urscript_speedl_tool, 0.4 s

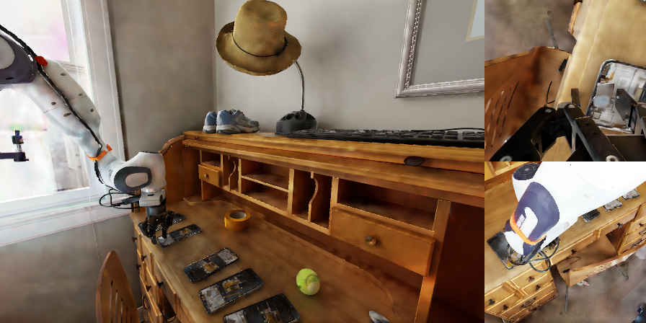R -325 442 704, 0 100 0, 56 0 83, 38. Camera 638, 0 19 98, 100 0 0

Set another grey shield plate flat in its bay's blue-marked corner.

speedl(in_tool([0.000, 0.001, 0.000, 0.00, 0.00, 0.00]), a=5)
rq_move(139)
